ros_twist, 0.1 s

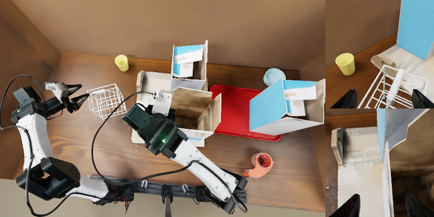R 333 11 342, 67 -13 -73, -18 -98 1, 46. L 430 354 292, 65 -72 -26, -74 -67 0, 54. Camera 140 9 924, 32 0 -95, 0 -100 0

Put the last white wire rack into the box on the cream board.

right_twist: {linear: {x: 0.034, y: -0.002, z: -0.136}, angular: {x: 0.00, y: 0.00, z: 0.00}}
right_gripper: {position: 0.046}
left_twist: {linear: {x: 0.000, y: 0.000, z: 0.000}, angular: {x: 0.00, y: 0.00, z: 0.00}}
left_gripper: {position: 0.055}
